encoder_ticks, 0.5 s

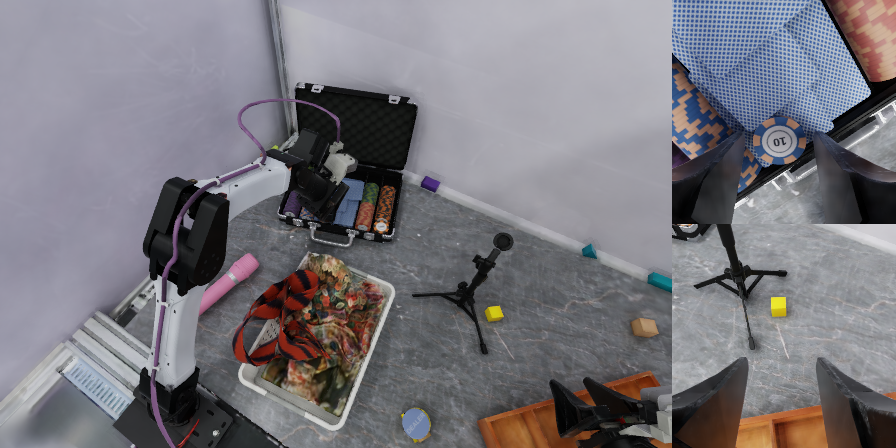R joints -13 69 30 23 -47 -11, 350 -260 178, 80 57 -19, 57 -82 -1, 50. L joints 3 125 98 -33 13 15, 509 299 52, 49 -21 -85, -29 -95 7, 50. Camera 65 -2 786, 48 29 -83, 52 -86 0
1895,2831,2391,2310,1514,1924,50,2082,3474,3159,1676,2193,2220,50

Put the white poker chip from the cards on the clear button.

1895,2831,2391,2310,1514,1924,50,2080,3470,3152,1676,2189,2219,0
